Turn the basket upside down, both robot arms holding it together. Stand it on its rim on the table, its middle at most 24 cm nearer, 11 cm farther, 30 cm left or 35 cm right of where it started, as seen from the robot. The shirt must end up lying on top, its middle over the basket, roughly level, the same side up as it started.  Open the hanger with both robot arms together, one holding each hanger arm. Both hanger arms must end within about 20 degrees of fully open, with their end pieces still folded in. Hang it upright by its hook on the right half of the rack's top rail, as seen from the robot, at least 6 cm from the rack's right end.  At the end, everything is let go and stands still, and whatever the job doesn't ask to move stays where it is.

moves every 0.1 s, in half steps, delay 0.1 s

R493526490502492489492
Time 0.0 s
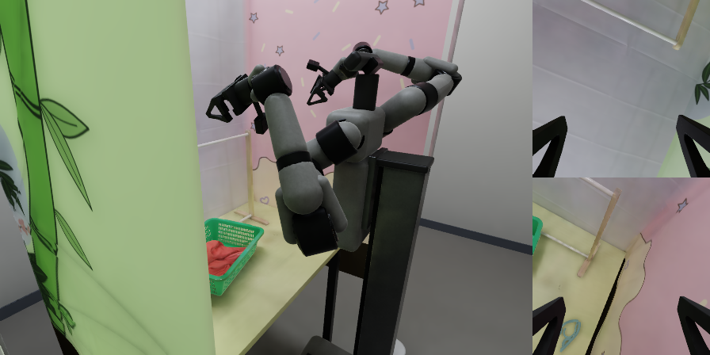C519 R544522550437565543525464590089e649504508 L469518449426537557456538418089e524564368

R488550479503482480492
R480596465503466466484
R477622462505458459489
R480638465504452455486
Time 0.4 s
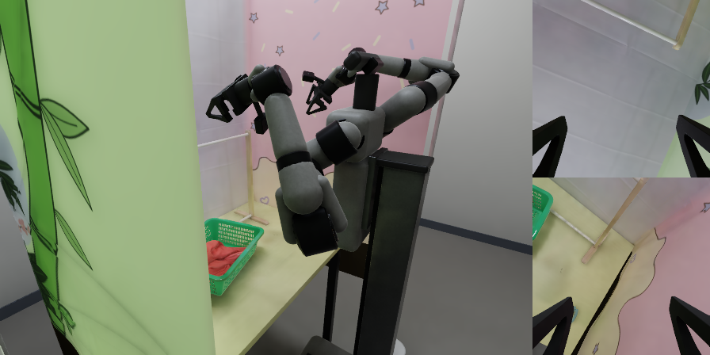C519 R541538545443575534499458591070e646501510 L469518449426537557456538418089e524564368

R484638467503450456492
R490636475501450457487
R492638476499448458492
R500640480498448460488
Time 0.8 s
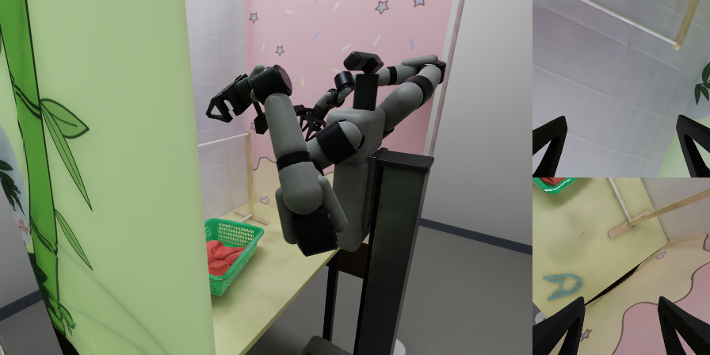C519 R538566538458589517455464581053e637496517 L469518449426537557456538418089e524564368

R506640488497448462492
R512640489496446464489
R516642488493446463494
R525642490493444466495
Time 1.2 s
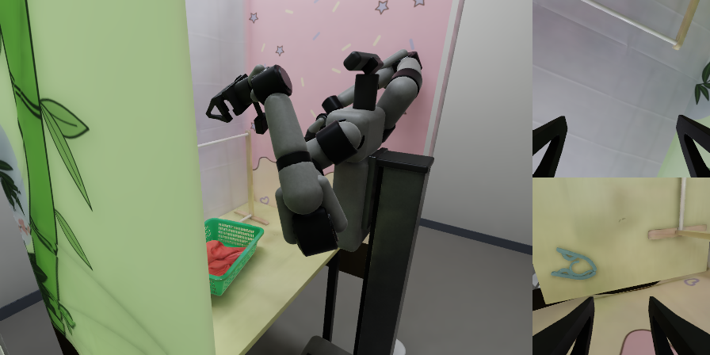C519 R539593536477597502421480558039e619493529 L469518449426537557456538418089e524564368

R531644492493442466500
R542642494492442469500e410558570
R544638493490440473500e424576565
R557636493486442478500
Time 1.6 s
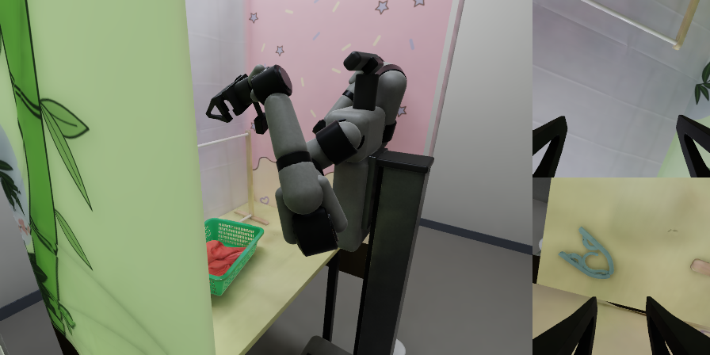C519 R546621535498600492402500521038e600500541 L469518449426537557456538418089e524564368

R563632499487440482500
R574622500489438491500
R584616500489438495500e477586529
R587596501488444501500e502576523
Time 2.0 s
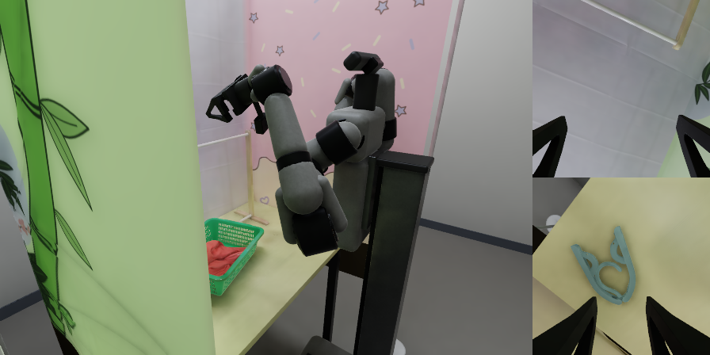C519 R560645535511598486403508475038e590515549 L469518449426537557456538418089e524564368

R585582505487452507500
R567556508493466507500
R552540507496476505500
R520518500496486505500e521520505
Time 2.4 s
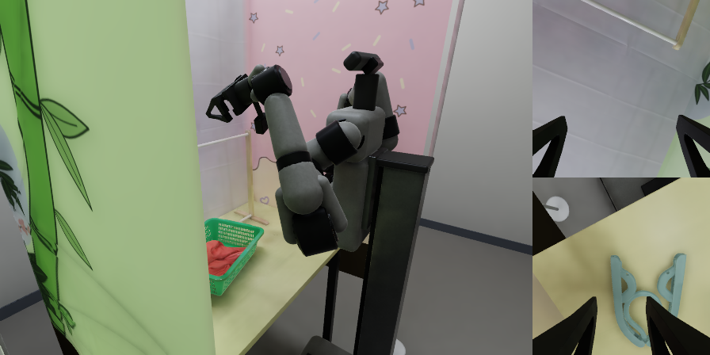C519 R573657536510598483413501451038e590525551 L469518449426537557456538418089e524564368

R505506504e520510503
R500500510
hold
hold
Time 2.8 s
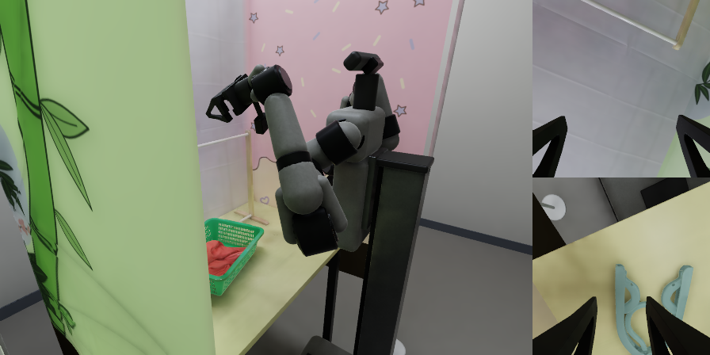C519 R574658536510598482414499449038e591528552 L469518449426537557456538418089e524564368

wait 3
R503514498498500497500
R506526491491500494500
R508544484486500491495
R506554481483500490495e494566505
R501548482489502495500e502560503
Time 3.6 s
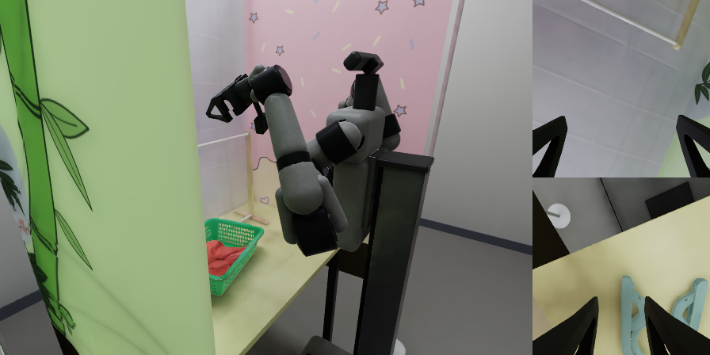C519 R575664535515596476414500448035e589532552 L469518449426537557456538418089e524564368

R511540487
R520528498
R504522499
R496510498
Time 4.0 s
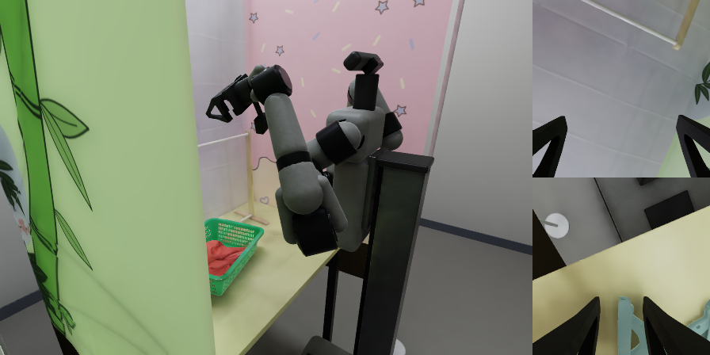C519 R577671533517595473414501449034e589540552 L469518449426537557456538418089e524564368

R493506500
R492502503
R494502502
R494502499
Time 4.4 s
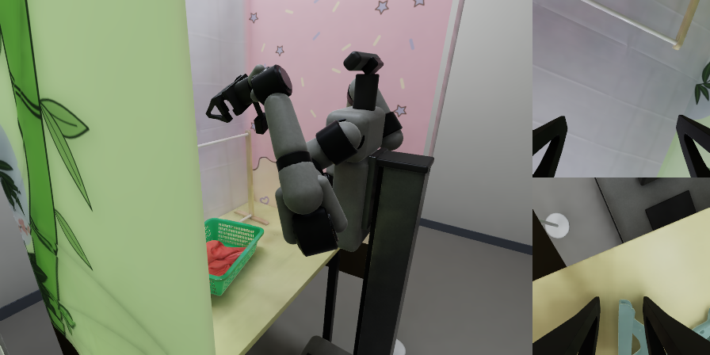C519 R577671533517595473414501449034e589541552 L469518449426537557456538418089e524564368

R494502499
R496500501
hold
hold
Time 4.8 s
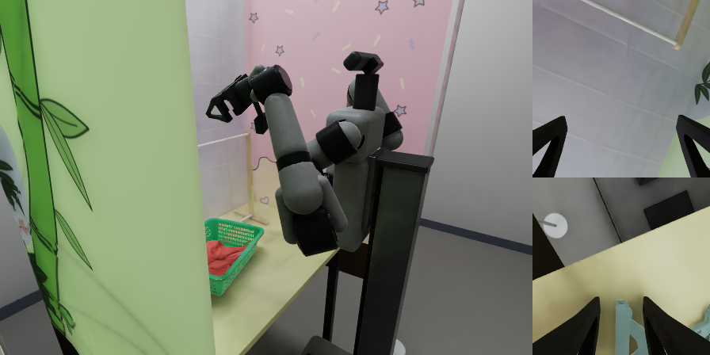C519 R576672533516595473414500449034e589541552 L469518449426537557456538418089e524564368

hold
R498500501500500500466
R498500501500500500466
R498500501500500500480
R500500500498500501488
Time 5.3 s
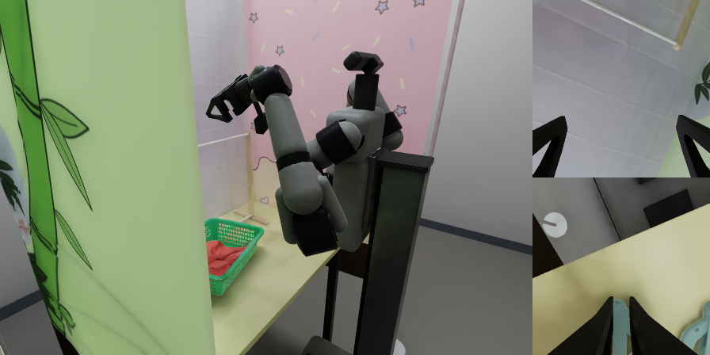C519 R576672533516595473414500449012e589541552 L469518449426537557456538418089e524564368

R500500500498500501488
R502500499499498498488
hold
hold
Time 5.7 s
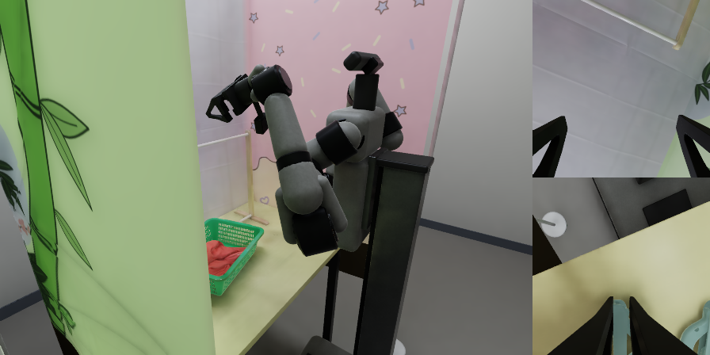C519 R576672533516595473414500449012e588541552 L469518449426537557456538418089e524564368

hold
hold
R495484494 L496510501506502488500
R487468485 L491518504510504476500
R458446466505498504490 L483534507517506455489
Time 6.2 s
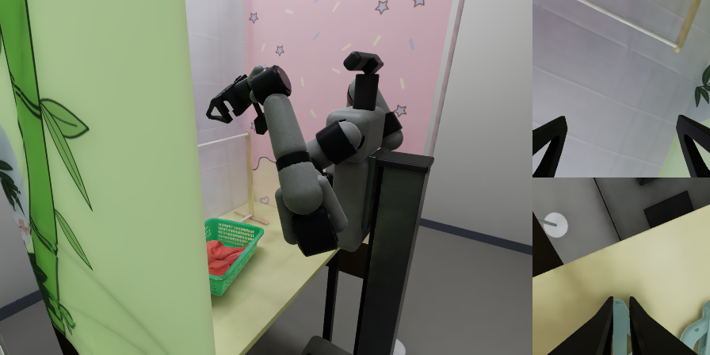C519 R575669532517595473415500448012e588539552 L469520449430541559458543420089e524564368

R438436456510496507490 L477540506523506444489e493506500
R410448441516488515490 L477550509523506439487e491508501
R394468439524482520490e484492499 L481544511524506441493
R387474429522478524490e474510499 L481540511524504441488
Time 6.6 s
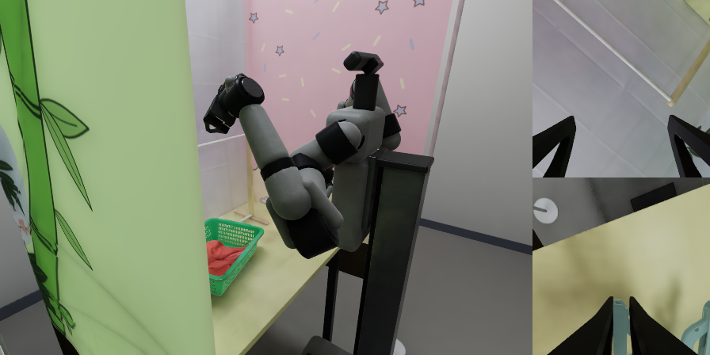C519 R559660523510599487419500441012e587533552 L465528452453554570476569431071e523564368

R385470423517480527490 L481550514521504438493
R388466431513480528490 L485550521520506439489
R386462432508480531490 L486548522521504438493
R379452442503484535490 L487548527520504436488
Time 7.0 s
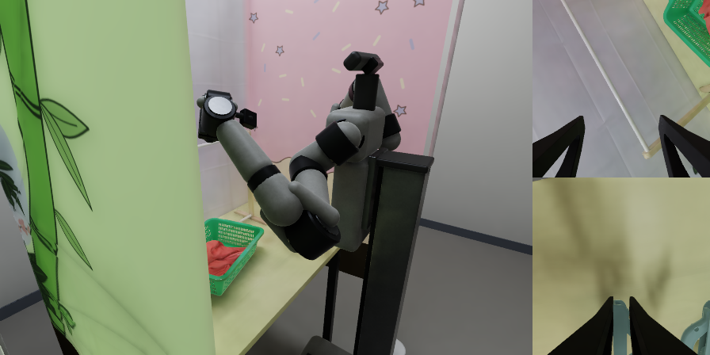C519 R537654509492600496429491430012e580535551 L462539455480558579508582443056e522564367

R378446445500486537490 L490546527520504439492e485510506
R378438451495490541490 L490548530520504439488e483514507
R382434453489492543490 L491542529521502440493
R385426460481498546490 L496540532519502441492
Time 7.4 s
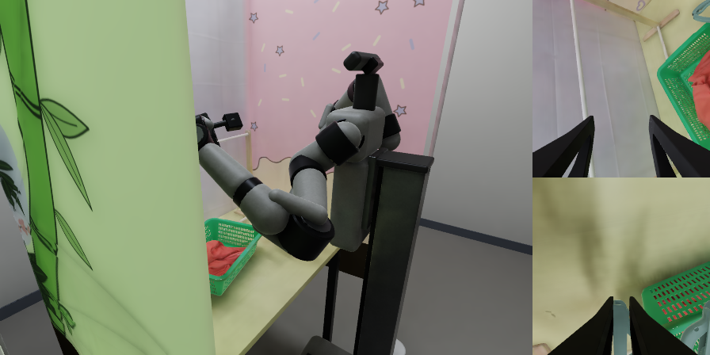C519 R513643500466594492439472426012e575536550 L460549461507549587543577453040e519565367

R387420466476502549490 L495546538520500439500
R394416476472508550490 L495552541519500437500
R405416482469512550490 L496552542519498437500e483508507
R419418490468518551490e503522500 L499552546517498438500e483510510
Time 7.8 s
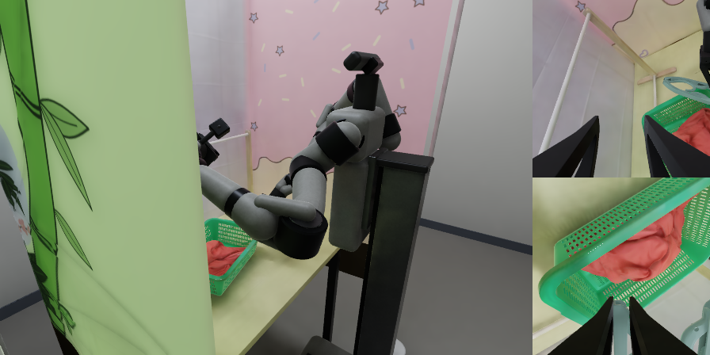C519 R490627495435573480451439437012e574538550 L460560469525530592573557462036e516565368

R424418494466520549490e500530500 L500544547520496439500
R433420499466524545490 L506542552521496440500
R435418505466528545490 L507550557518496440500
R446426507465530543490 L509552560519496441500
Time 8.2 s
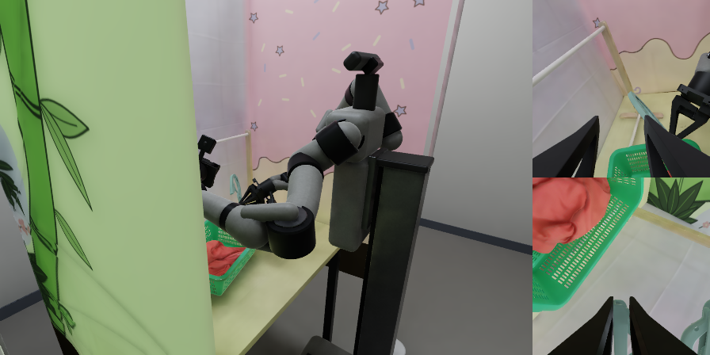C519 R475611496413545480466416457012e575544550 L460569477529507595591528470036e512565370

R450428506465530543490 L509544563522494445500
R462442503472524533490 L505532551517494458500
R474456499479518525490 L498514538513494471500
R489478498488508514490 L488492521510494490500
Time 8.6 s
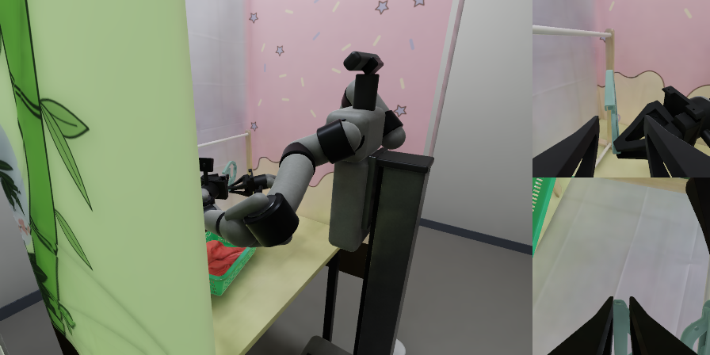C519 R465597499402515492486403481012e575556548 L464580489525483595596493474036e504562373

R498492497494502505490e506520495 L493492510
Re509510499 L494500502
L496502501
R502498496 L497504500
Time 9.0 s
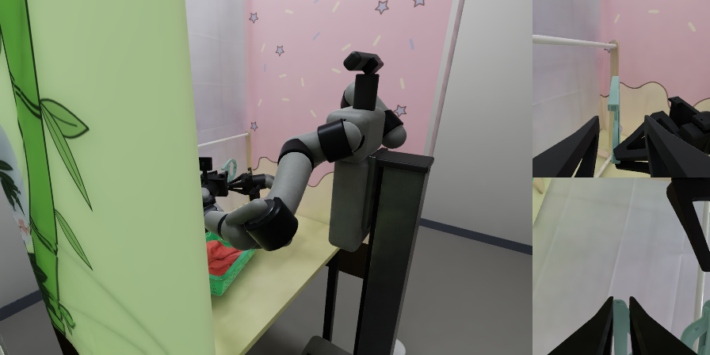C519 R465596499401513493488402483012e575559547 L463578490524480595597493475036e504565375

R502498496 L497504500
L497504500
hold
hold
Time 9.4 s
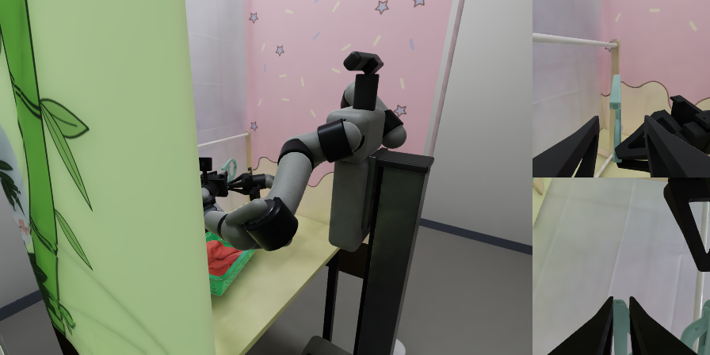C519 R465596499401513493489402484012e575559547 L463579490523481595597493475036e504565375

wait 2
L501500514
L502498530502500499500
L505490548
L504482556
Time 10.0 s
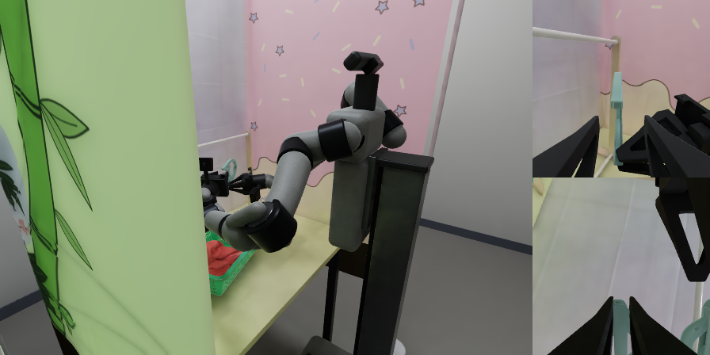C519 R465596499401513493489402484012e575559547 L464580495523481596597492475036e504568378

L504480546506500501495
L504482532504500502495
L501492514502500499492
L502496506502500499492
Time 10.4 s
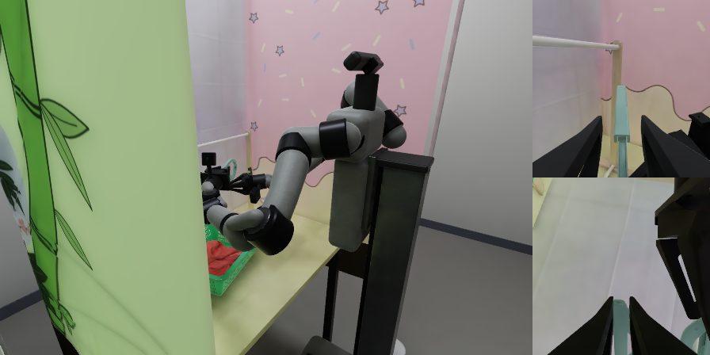C519 R465596499401513493489402484012e575559547 L464578502523480595597493475029e503572382

L501498502502500499492
L501498502502500499492
L501498502500500500492
L501498502500502500492
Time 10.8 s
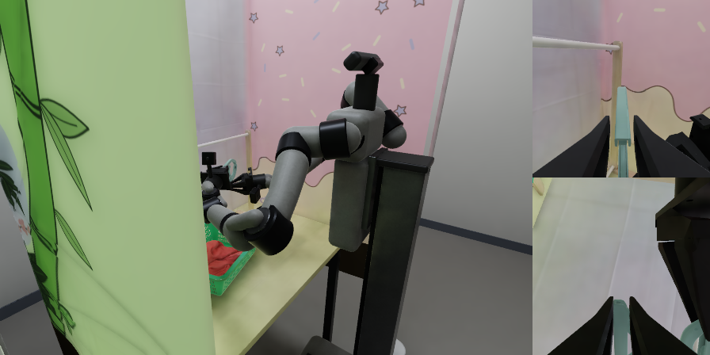C519 R465596499401513493489402484012e575559547 L464577502523480595597493476015e503572382

L503498500500502500493
L503498500500502500494
L500498500500500500495
L500500500500500500495
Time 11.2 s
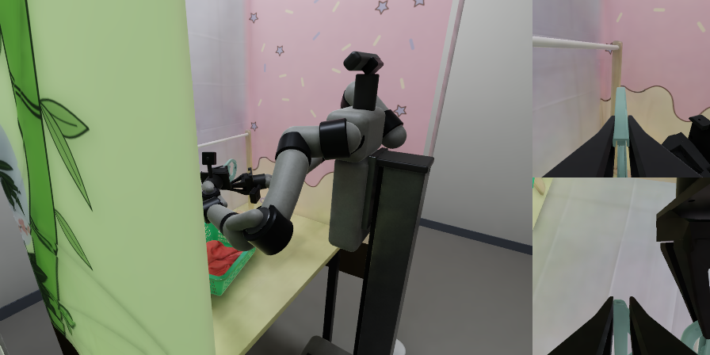C519 R465596499401513493488402484012e575559547 L465577502523480595597493475010e503572382

L500500500500500500495
L500500500500500500506
hold
hold
